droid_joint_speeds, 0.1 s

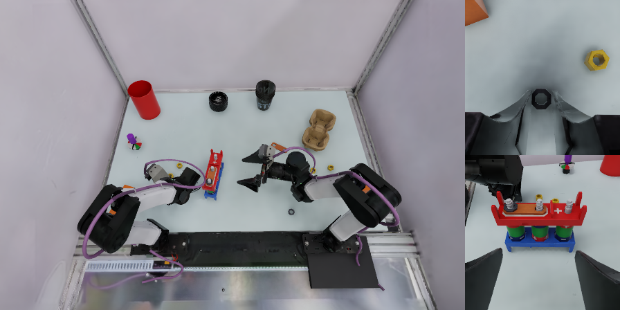R joints 36 90 23 64 -42 -2, 231 5 150, 20 98 -4, 98 -20 0, 87. L joints -31 76 22 -28 -50 -79, 204 310 19, 47 61 -64, 79 -61 0, 23. Camera -183 30 969, 51 1 -86, 0 -100 -2

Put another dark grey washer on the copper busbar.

[0.00, 0.00, 0.00, 0.00, 0.00, 0.00, 0.00, -0.04, -0.10, 0.11, -0.42, 0.00, -0.07, 0.88]
